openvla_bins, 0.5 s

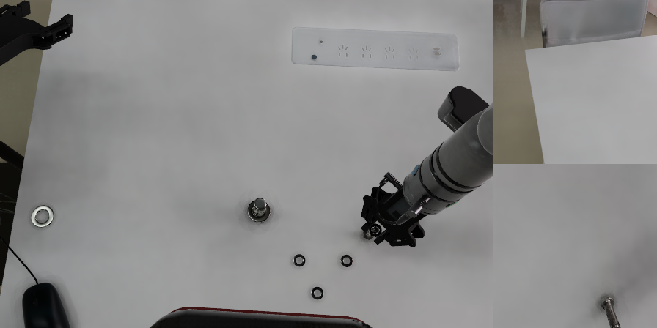R 184 94 714, -18 43 88, 68 70 -20, 18. L -293 -214 728, 26 -58 77, 95 31 -9, 62. Camera 801, 0 -28 -96

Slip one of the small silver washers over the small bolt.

132 126 136 128 128 128 57 128 128 128 128 128 128 255
